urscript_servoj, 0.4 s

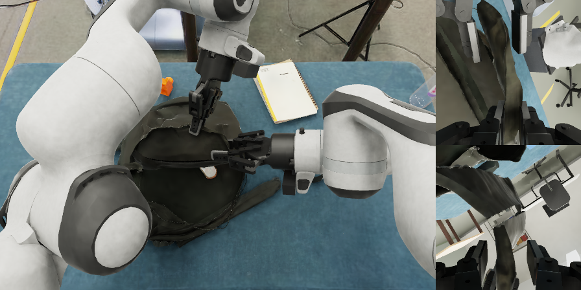R joints -3 2 5 -143 89 109 24, 462 -19 236, 14 95 -28, -81 27 52, 35. L joints -6 55 -36 -48 19 47 39, 508 35 265, -70 30 -65, -55 35 76, 11. Camera 210 -9 852, 39 0 -92, 0 -100 0
servoj([-0.0509, 0.0426, 0.0917, -2.5045, 1.5612, 1.9105, 0.4147]) # right
rq_move(150) # right
servoj([-0.1049, 0.9583, -0.6308, -0.8348, 0.3403, 0.8225, 0.6775]) # left
rq_move(221) # left

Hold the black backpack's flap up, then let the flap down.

servoj([-0.0494, 0.0355, 0.0913, -2.5105, 1.5617, 1.9148, 0.4153]) # right
rq_move(255) # right
servoj([-0.1050, 0.9575, -0.6296, -0.8357, 0.3392, 0.8238, 0.6778]) # left
rq_move(255) # left
